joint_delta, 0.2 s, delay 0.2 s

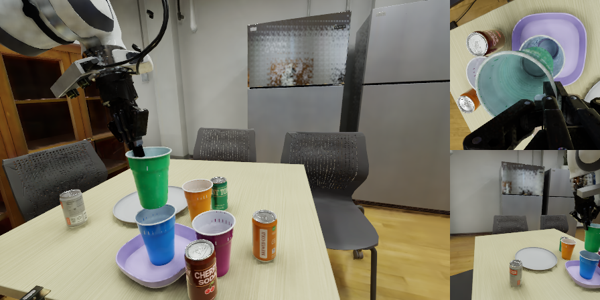R joints -12 -14 17 -145 -14 125 32, 410 -15 261, -10 -26 -96, 33 90 -28, 6. Camera 1 -317 384, 94 23 -26, 23 -97 -4

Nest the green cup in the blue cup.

R487563514492467559540499
